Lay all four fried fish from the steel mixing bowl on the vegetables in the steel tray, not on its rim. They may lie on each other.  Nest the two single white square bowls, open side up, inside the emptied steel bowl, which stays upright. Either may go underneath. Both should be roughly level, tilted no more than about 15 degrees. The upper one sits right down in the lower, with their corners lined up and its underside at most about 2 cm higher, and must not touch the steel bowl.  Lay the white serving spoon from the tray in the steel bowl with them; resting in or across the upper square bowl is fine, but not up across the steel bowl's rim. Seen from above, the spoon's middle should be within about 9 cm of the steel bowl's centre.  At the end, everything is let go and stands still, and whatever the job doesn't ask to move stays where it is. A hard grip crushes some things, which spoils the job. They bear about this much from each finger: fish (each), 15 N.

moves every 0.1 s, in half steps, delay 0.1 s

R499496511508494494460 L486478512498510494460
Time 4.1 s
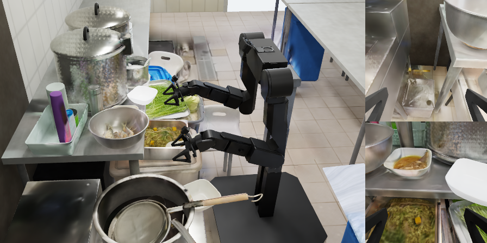C535 R475768697407535489489501599100e588783722 L489773587408538492491498600099e605783587

R500490518514486488460 L471456519494518487460
R492472543527480488466 L443408532490530488460
R488460557534476485486 L431382539488538486469
R486456561536472483500 L415386548484542484485
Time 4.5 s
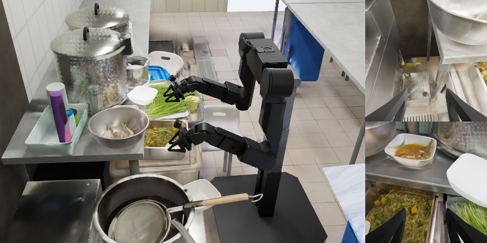C535 R476769700414548483476491597051e584779733 L483765594414551506508500600043e591780582

R486456561537472485500 L407408554483544480500
R486466564539472481500 L395448561485544473500
R482476562537472479500 L389474561486542470500
R476488565539472478500 L388500565485540466500e357384469
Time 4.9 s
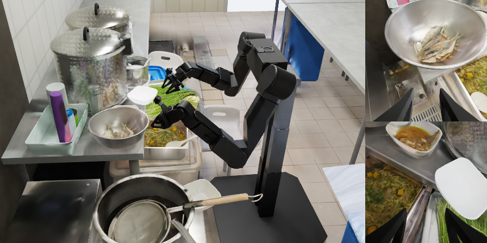C535 R475762711427565478452474583050e571767754 L465747608428564528541506591033e557767573

R477498560538472474500 L386510566485538466500e364372481
R472506560538474474500e436392579 L394518551480536470500
R467508561539474475500e435386569 L398520546487530469500
R473516564539474475500 L423520546491522474500
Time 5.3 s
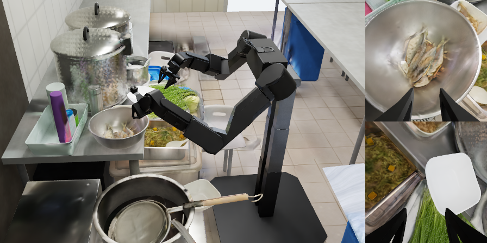C535 R471762720445581482429465561050e559749769 L444746621452579538567506574033e532743572

R472516557532478476500 L445518538493514480500e436402530
R479516541523486481500e457430520 L475514510497506487500e470438502
R481508534517492489500e468432521 L493522485492498491500
R494504531513496494500 L500506487
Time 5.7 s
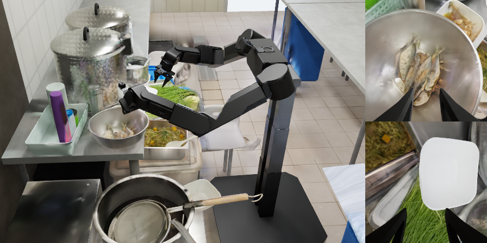C535 R466764728458591492416465541050e549735775 L435747630464584540576501566033e520727577

R496502514 L501504489
L501504489
L501504489
L499502490
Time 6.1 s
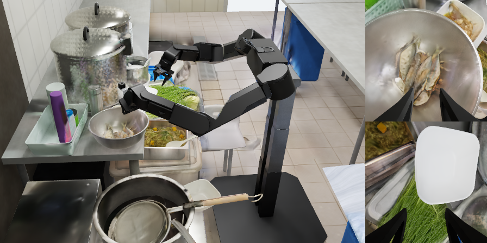C535 R466764731460591495415465539050e548730777 L435747629464584540575501566033e520727577

L501502494
hold
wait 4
L492522499498502504500
L483544501495504509500
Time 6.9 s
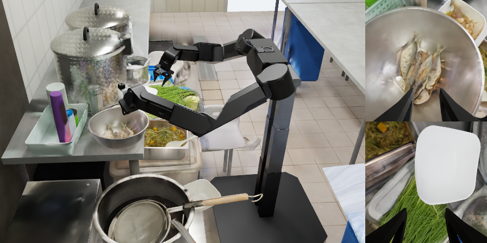C535 R466764731460592495415465539050e548730777 L434747629463584540575502566033e520727577

L476582496489502512500
L473604502489504515500
L478614505489504512500
L478608505488504510500
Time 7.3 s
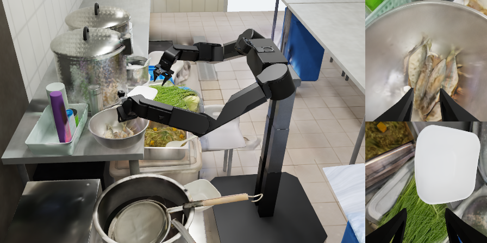C535 R466764731460592495415465539050e548730777 L428761628453580536576516563033e520727577

L485578510491504508500
L491554518495504504500
L494524515
L499510511
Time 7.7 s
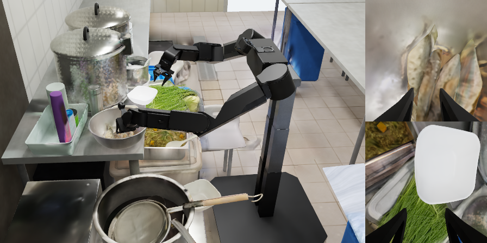C535 R466764731460592495415465539050e548730777 L425775627448579533576524561033e519727580

L499500511
L500500513
L500498513
L500498513
L500498513
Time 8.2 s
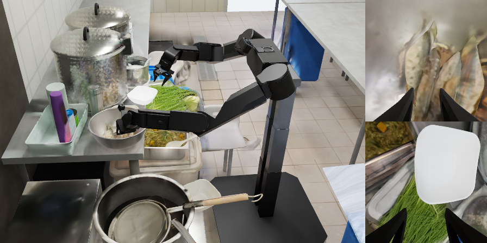C535 R466764731460592495415465539050e548730777 L425776627449579533576524561033e519727581

L499500508
hold
hold
hold
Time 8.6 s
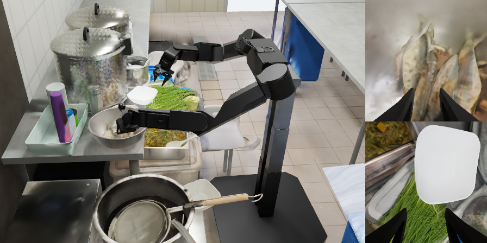C535 R466764731460592495415465539050e548730777 L425776629449580533576523560033e519727582

hold
L493516498500498500500
L485534494498494501500
L489538493
L493524495
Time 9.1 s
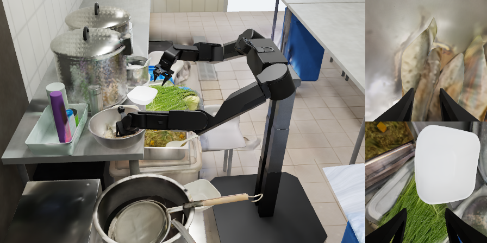C535 R466764731460592495415465539050e548730777 L423781628448579532575524562033e518727584

L494518492
L496524493
L498522491497500497495
L499516490497500497495
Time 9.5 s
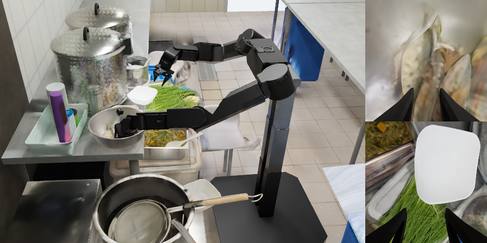C535 R466764731460592495415465539050e548730777 L421783628447578533574525562032e516725587

L500514487497498497494
L500514487497498497494
L499516490497498497494
L501522489497498497495
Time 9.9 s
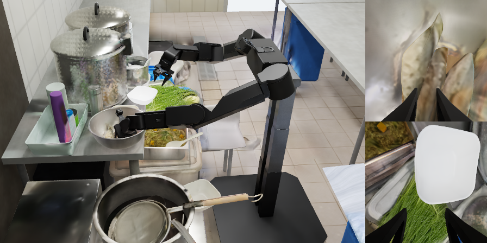C535 R466764731460592495415465539050e548730777 L421784628447578533575525562022e515722589

L503518487
L503514487
L504510489
L504508489
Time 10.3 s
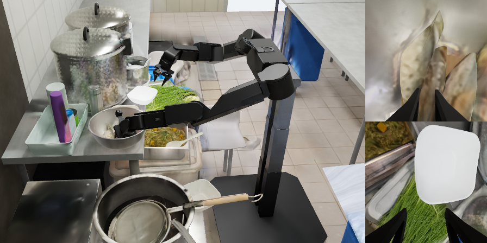C535 R466764731460592495415465539050e548730777 L420785628447578533575525562019e514721591

L502508490
L502508493
L504508489
L502506490
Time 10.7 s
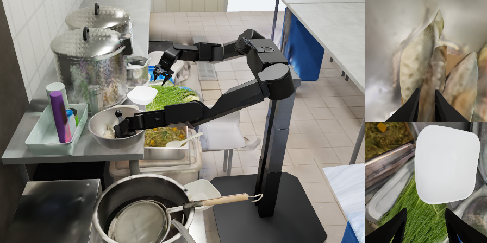C535 R466764731460592495415465539050e548730777 L420785628447579532575525562018e514720591

L503506500
L503506500
L503506497
L503506500
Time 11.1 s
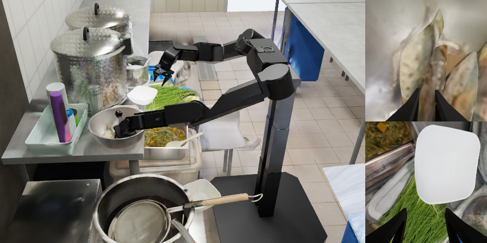C535 R466764731460592495415465539050e548730777 L420785628447579532575525562018e514720591

L503504503
L503504500
L502504499
L503504500
L502504499
L501504502
L501504502
L502504496
L501504494
L503502497
L502502496
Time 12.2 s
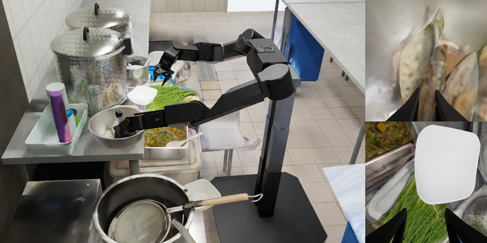C535 R466764731460592495415465539050e548730777 L420785628447579532575525562018e514721591

hold
hold
L501502502502500499495
L501502502502500499495
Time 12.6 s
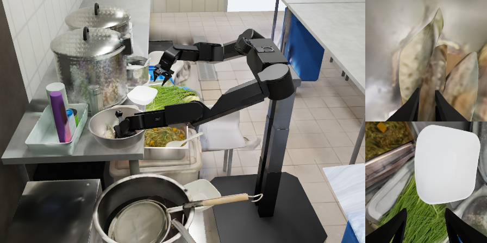C535 R466764731460592495415465539050e548730777 L420786628448579532575525562017e514721591

hold
L501500494
L499500493
hold
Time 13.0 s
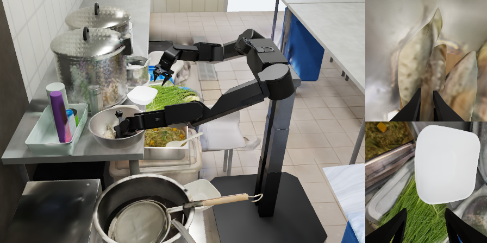C535 R466764731460592495415465539050e548730777 L420786628448579532575525562014e514721591

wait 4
L499494498500498500504
L499488498
L498490501501500502495
L497490500504500502494
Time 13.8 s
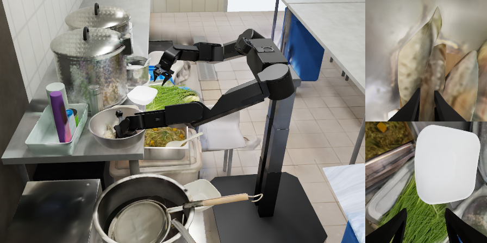C535 R466764731460592495415465539050e548730777 L421786628448580531575525561015e514721591

L497490500
L496490498
L496490498
L496490498
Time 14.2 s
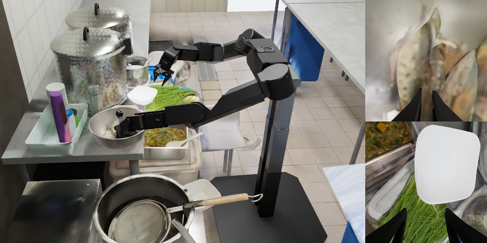C535 R466764731460592495415465539050e548730777 L421786628448580531575525561012e515722590

L496490498
L496490498
L496492498
L496494498
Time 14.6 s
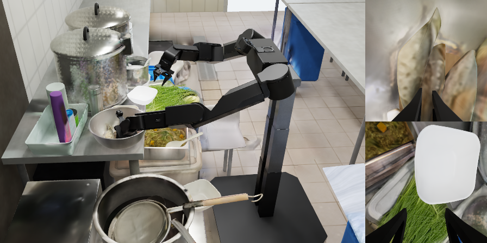C535 R466764731460592495415465539050e548730777 L421786628448579532575524562012e515722590

L496494498
L496492501
L496492501
L496492501
L496492501
L497496500
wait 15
L500498500500500500504
hold
hold
hold
hold
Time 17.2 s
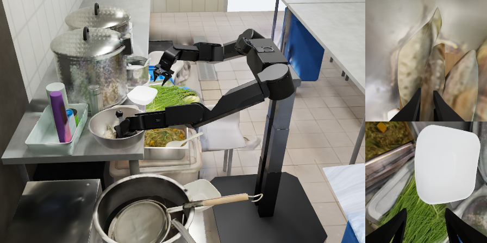C535 R466764731460592495415465539050e548730777 L421786628448579532575524562014e515722590

hold
L498498501498500501495
L500500500498500501495
hold
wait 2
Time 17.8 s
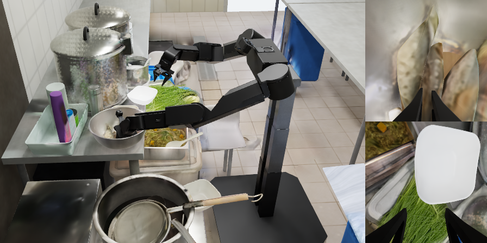C535 R466764731460592495415465539050e548730777 L421785627448579531575524562010e515722589

hold
hold
hold
hold
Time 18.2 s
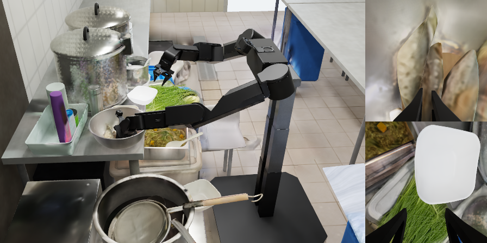C535 R466764731460592495415465539050e548730777 L421785627448579531575525562010e515722589

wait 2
L500492500
L498484501
L496474501
L496468501
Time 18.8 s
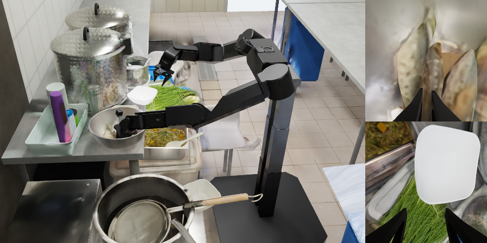C535 R466764731460592495415465539050e548730777 L421784627448580531575525561010e515722588

L493454501
L493444501
L494426502
L494412505
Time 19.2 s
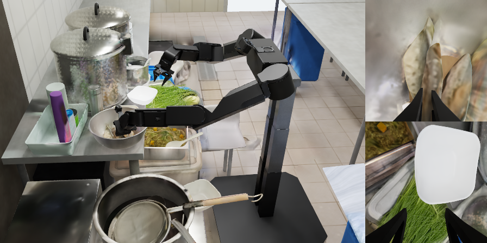C535 R466764731460592495415465539050e548730777 L421777627449581530575524562010e516722585

L492418506504502505500
L491430505
L491450502
L490468498
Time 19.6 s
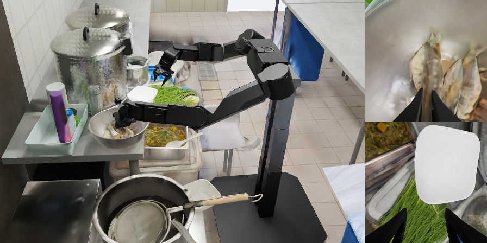C535 R466764731460592495415465539050e548730777 L421766628449580531575524562010e516722583

L495484497
L495488497
L495488497
L495488497
L495488497
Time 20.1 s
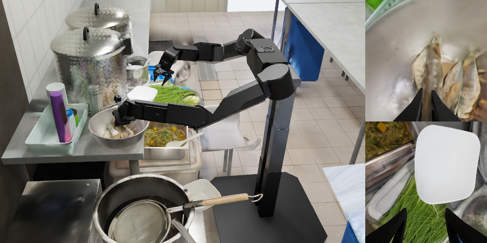C535 R466764731460592495415465539050e548730777 L421765628449580531575524561010e516721582

L496490498
L499496498
hold
hold
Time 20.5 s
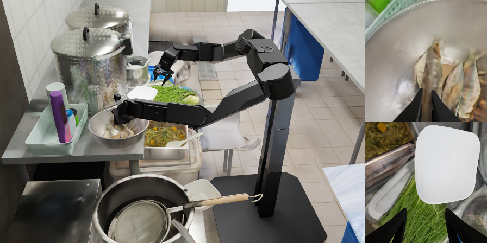C535 R466764731460592495415465539050e548730777 L420763628448579532575524562010e516720582

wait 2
L501472502502502499500
L504444505502506496500
L524420529502510499500
L549410558503512500500
L578446594507518502500
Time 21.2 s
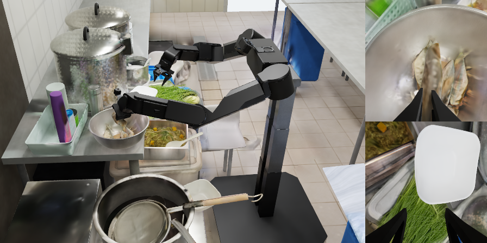C535 R466764731460592495415465539050e548730777 L425752630454582533578520560010e516720581

L599492610507518499500
L612518615506518495500
L610506619506518498500
L608486629508520501500
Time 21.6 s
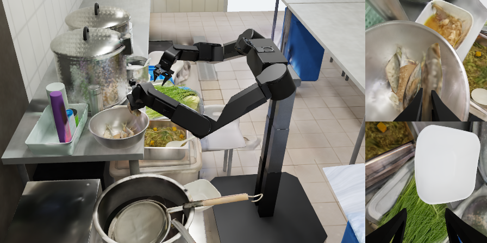C535 R466764731460592495415465539050e548730777 L443752645460584538583515555010e521733582

L609482631508520501500
L608498621506518498500e510526531
L614516618505520496500e508520525
L601556596499522498500
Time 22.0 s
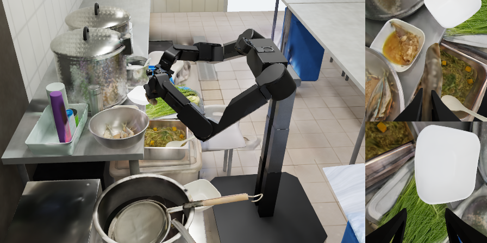C535 R466764731460592495415465539050e548730777 L462749667466582546588510547010e525742589

L587584586505522493500
L565622566504518489500e524536514
L540638545502516490500e518524503
L520652515497514490500
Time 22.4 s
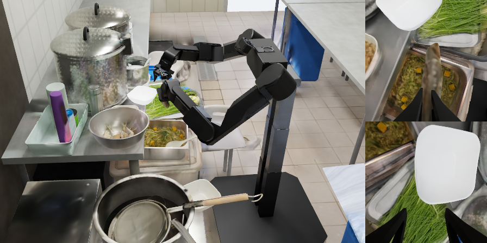C535 R466764731460592495415465539050e548730777 L477765683476580555594505534010e528748592

L505654496497506490500
L505652488494504490500
L509640490495504491500
L505606493496500495500
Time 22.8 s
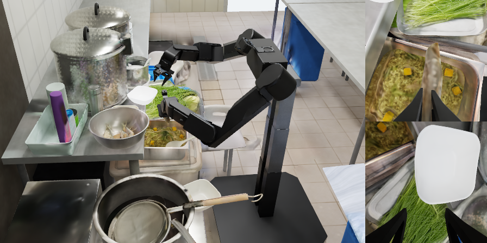C535 R466764731460592495415465539050e548730777 L477790684482580557596502528010e530751593

L506584495495498497500
L510564499
L514550507
L513530513497504497527
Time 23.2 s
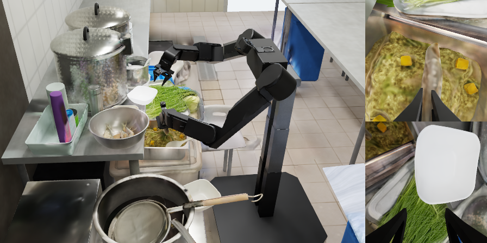C535 R466764731460592495415465539050e548730777 L475804680481581555595502530010e531752594

L517516517499504498527
L514510517499504498515
L513508515
L512508514
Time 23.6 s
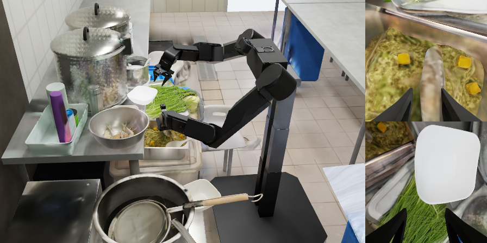C535 R466764731460592495415465539050e548730777 L475806680482582555596501530035e531752594

L512506514
L509504511
L506504508
L505504503
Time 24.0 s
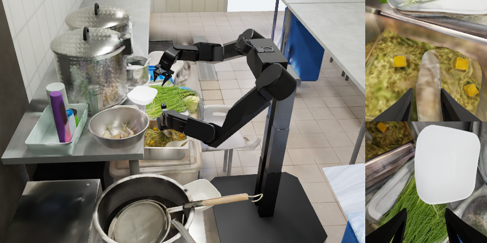C535 R466764731460592495415465539050e548730777 L476807682483582555596501528035e531752595

L504504502
L503504500
hold
hold
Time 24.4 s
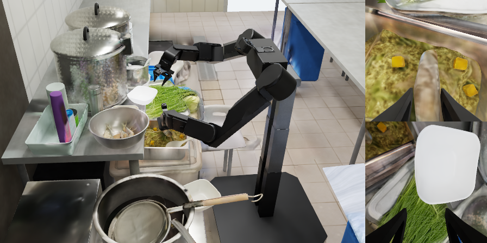C535 R466764731460592495415465539050e548730777 L477807682483582555596501528035e531752596

hold
hold
L500476500500500500517
L500452500500498500517
L498416504507496499509
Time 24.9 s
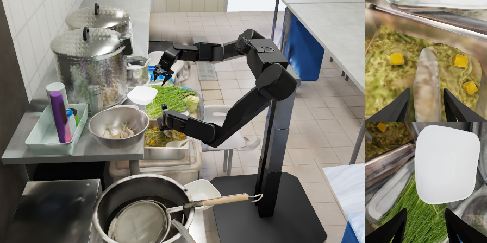C535 R466764731460592495415465539050e548730777 L477806681484584552596500528047e531752596

L494398502509492498500
L492378494509486498500
L493362488509480495500
L492348491509480495500
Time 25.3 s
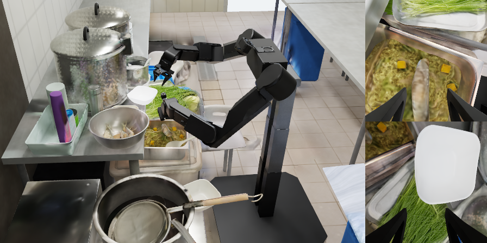C535 R466764731460592495415465539050e548730777 L479788683485584553593494536051e531753594

L495346494510482494500
L476352478512478495500
L458352462512474495500e456436466
L438388435512474493500e457426445
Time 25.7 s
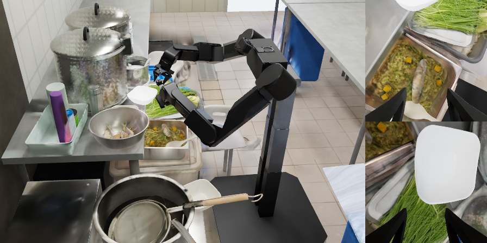C535 R466764731460592495415465539050e548730777 L477764679485582554584481552051e530750592

L415428399500478497500
L403476375503472487500
L403500378504472486500
L404500379504474486500e484436438
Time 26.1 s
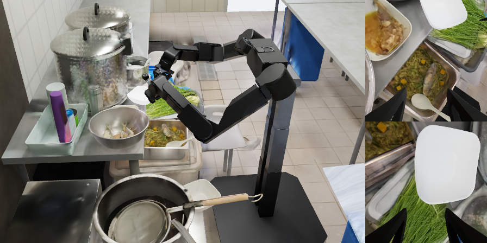C535 R466764731460592495415465539050e548730777 L463752664482581555574474562051e524738583

L399490379504472489500e480422441
L401518375495474494500
L420554398501480489500
L451596429501486489500
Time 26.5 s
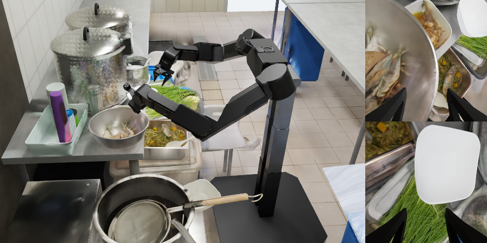C535 R466764731460592495415465539050e548730777 L445753644478581555564469571051e521729575

L469610453501488492500
L488590476499494496500
L497570490499498493500
L499532496
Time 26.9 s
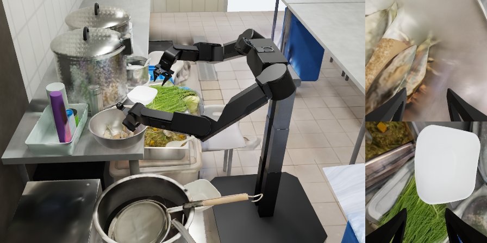C535 R466764731460592495415465539050e548730777 L440772635478581554558466574051e521730576

L496506495
L496494495
L496490498
L495490497
L495490497
L497494497
L497496497
L497496497
hold
L500504500507502499500
L501510502513504497500
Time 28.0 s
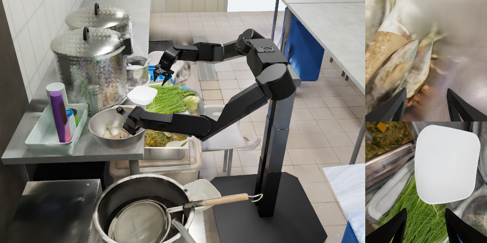C535 R466764731460592495415465539050e548730777 L440775636480581555559465573051e521730578

L499518496515502490500
L497516503517502489500
L494512508513500494500
L494512505510500497500
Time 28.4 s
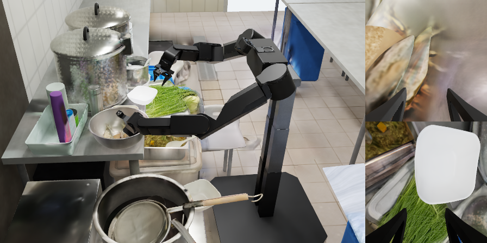C535 R466764731460592495415465539050e548730777 L441779636486577563560456567051e520729580

L497516500505500496500
L496520498502496496500
L500516500
L503510500
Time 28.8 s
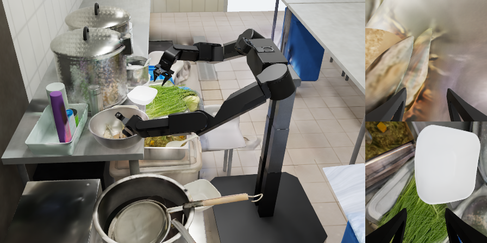C535 R466764731460592495415465539050e548730777 L440780636486574566560453565051e518727583

L501506502
L501504502
L501506502
L501504502
L501504502
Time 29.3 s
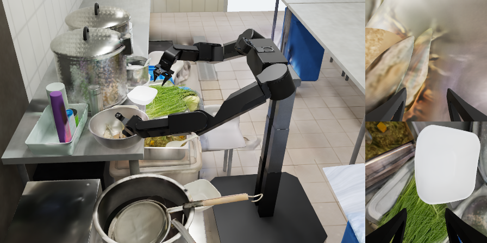C535 R466764731460592495415465539050e548730777 L440781636486574566560453565051e518727583

hold
hold
L498498501
L497496500498498501500
L492500499493496504500
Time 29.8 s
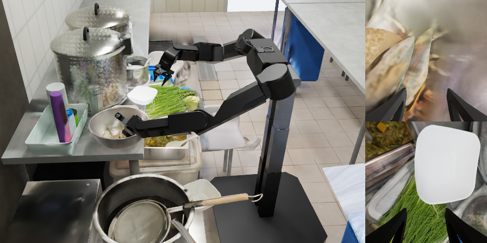C535 R466764731460592495415465539050e548730777 L439781636486574565559453566051e518727583

L489502496490494506500
L488504495488494507500
L489504496486496509500
L492506499490496506500
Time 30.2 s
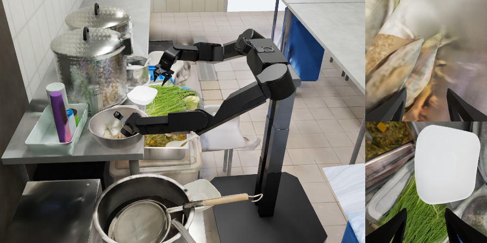C535 R466764731460592495415465539050e548730777 L436781636480579558557461572051e518727584

L494508499491498505500
L500510500
L506512501
L506514501
